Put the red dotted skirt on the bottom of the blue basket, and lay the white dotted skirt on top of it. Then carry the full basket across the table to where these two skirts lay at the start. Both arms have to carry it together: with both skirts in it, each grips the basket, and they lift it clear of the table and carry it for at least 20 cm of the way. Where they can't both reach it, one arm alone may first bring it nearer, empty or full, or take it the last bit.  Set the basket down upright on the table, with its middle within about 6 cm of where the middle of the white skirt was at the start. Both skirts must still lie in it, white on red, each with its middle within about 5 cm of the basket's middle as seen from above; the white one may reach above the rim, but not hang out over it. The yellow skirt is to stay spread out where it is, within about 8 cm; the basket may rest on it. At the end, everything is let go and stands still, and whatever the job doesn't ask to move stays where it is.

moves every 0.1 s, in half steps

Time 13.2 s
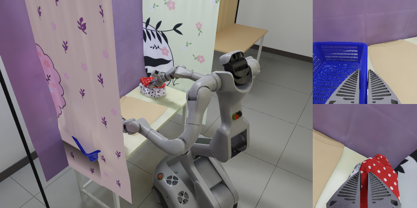C535 R484796745442562552530457585017e600740650 L421799613451555568581499559022e526740498 E500533

hold
hold
hold
hold
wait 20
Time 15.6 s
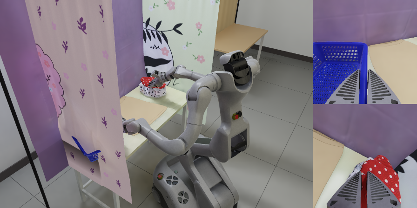C535 R484796745442562552530457585012e600740650 L421799613451555568581499559022e526740498 E500533

hold
R502500501500500500492
R502500501500500500492
R502500501500500500492
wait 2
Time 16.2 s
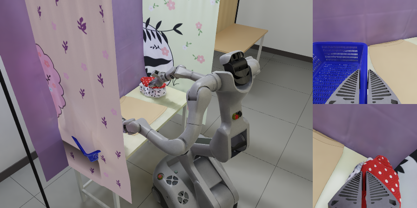C535 R484796745442562552530457585008e600740650 L421799613451555568581499559022e526740498 E500533

R500472497503496500492 L508476506
R498442493506494502492 L514454511
R494422495509492502492 L529442521500508500490
R495420494509490502492 L543446526500514500490
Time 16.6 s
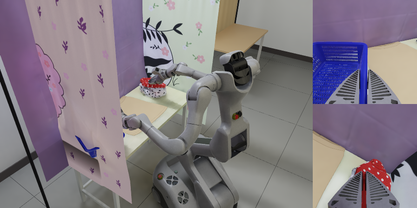C535 R484788743440561551527455585008e602741652 L424792615452555569582498558022e526740497 E500533

R496424499509492504492 L556466532500520500490
R494432501509494504492 L567486534500522500490
R494442498508494503492 L568494536499524502490
R494460498504496501492 L543494526500516503490
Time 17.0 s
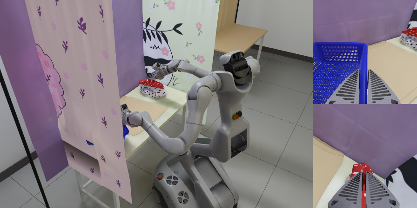C535 R484777742436558551524452584008e606741655 L437788621463556575589498545022e525736494 E500533

R494458501506496502492 L541494523500514503490
R492446497508494503492 L556494529502520501490
R492438497508494503492 L564494535502524501490
R494436498508494503492 L562496534500526503490
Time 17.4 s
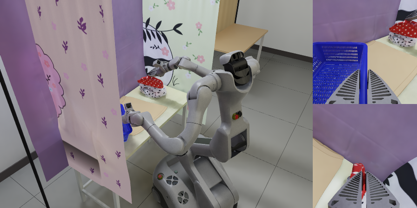C535 R484768742434556550522450584008e607740658 L449788627475555580595498532022e523733493 E500533

R494434498508494503492 L565496536500526503490
R494438498508494503492 L559496531500524503490
R494460501506496502492 L559496531500524503490
R496480502 L562496534500528503490
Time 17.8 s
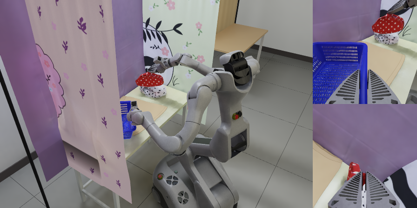C535 R484760741432554550520448583008e608739660 L460788633487555583599498517022e520730492 E500533

R494488501e492500494 L553496529499524502490
R493488500e492500491 L552494531500524503490
R492494497 L558492536502526501490
R494494498 L546492532502522501490
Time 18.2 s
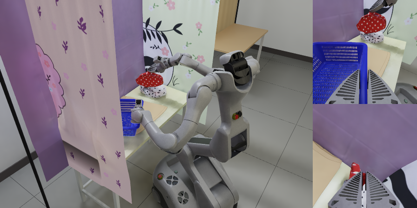C535 R483759742432553550520447583008e607739660 L475789639504555583600497497022e514727495 E500533

R497494498 L545490533502524504490
R497496498 L554492538502528504490
L541490533503522502490
L538488533503524502490
